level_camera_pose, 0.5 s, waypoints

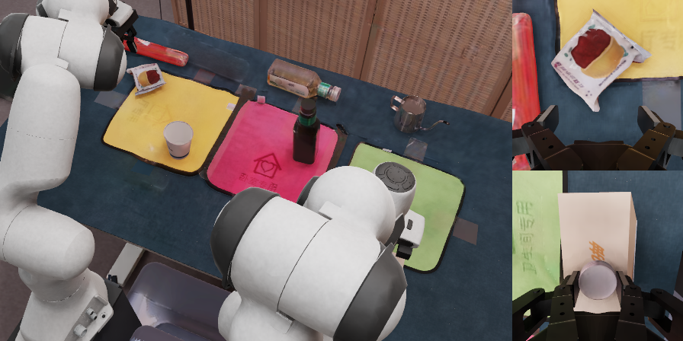R 236 1134 506, 0 100 0, -34 0 -94, 37. L -370 1163 1112, 19 98 -9, -44 1 -90, 85. Camera 1226, 0 84 54, 100 0 0
R559783377500600500466500406037 L408791528519598491456501410085

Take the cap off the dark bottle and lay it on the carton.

R559783376500600500466500406000 L407792530516598492456500410085
